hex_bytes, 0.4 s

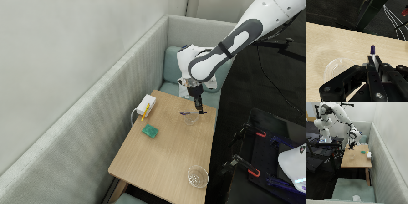R 290 613 491, 40 85 -34, -27 -24 -93, 8. Camera 787, 4 75 66, 100 -5 0

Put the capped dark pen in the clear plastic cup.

8E5CCB9234A594CCACFFF
